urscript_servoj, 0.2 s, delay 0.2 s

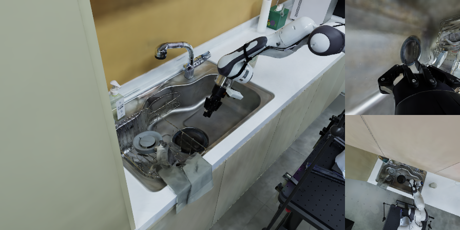R joints -9 49 17 -95 39 139 -26, 659 174 189, -1 60 -80, 6 80 60, 34. Camera 46 1047 1169, 52 -52 -68, -71 -71 0
servoj([-0.1610, 0.8566, 0.2966, -1.6631, 0.6803, 2.4196, -0.4607])
rq_move(158)

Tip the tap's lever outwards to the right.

servoj([-0.0112, 0.5274, 0.1847, -1.8865, 0.5589, 2.6105, -0.1982])
rq_move(255)
